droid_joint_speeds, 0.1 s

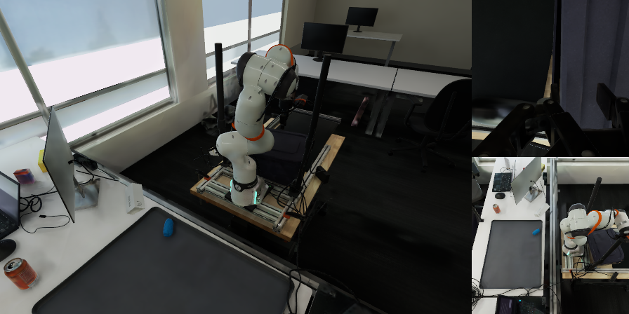R joints 46 24 139 -143 -18 121 -87, 420 18 262, -3 -2 -100, -97 -25 3, 44. Camera -782 -523 951, 66 48 -58, 59 -81 0

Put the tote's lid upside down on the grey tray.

[-0.01, -0.01, 0.01, -0.02, 0.01, 0.02, 0.00, 0.49]
